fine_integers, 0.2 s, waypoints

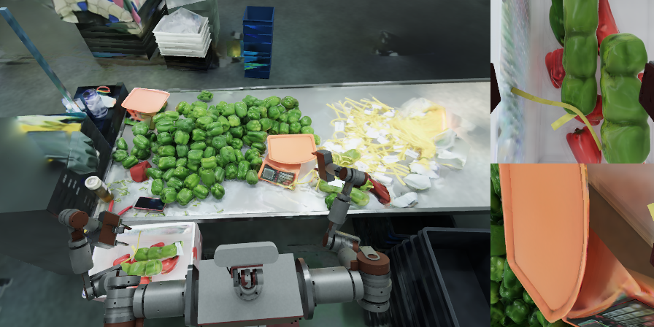R 664 -415 186, 73 15 -67, -66 -14 -74, 83. L 335 572 139, 1 -44 -90, -100 0 -1, 72. Camera -134 -2 1368, 57 -2 -82, -7 -100 -3
66419,-41477,18577,-18712,15173,-6752,8342,33505,57201,13858,19741,-19697,4622,7214

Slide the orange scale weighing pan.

66563,-41385,18174,-18673,15229,-6783,4368,33508,57207,13866,19742,-19700,4628,7083
